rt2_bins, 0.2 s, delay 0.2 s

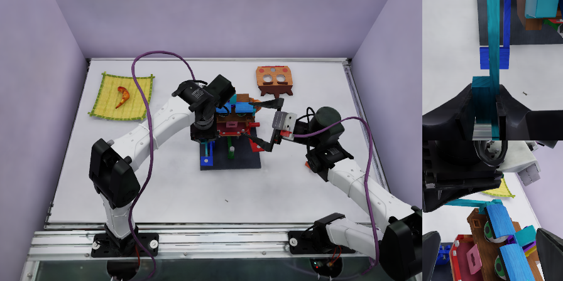R 275 -65 284, 28 96 4, 80 -26 54, 81. L 279 60 179, 34 0 -94, 3 -100 1, 18. Camera -164 54 954, 49 -2 -87, -2 -100 1

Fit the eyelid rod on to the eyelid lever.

0 128 128 128 128 128 128 0 129 128 122 128 113 129 255
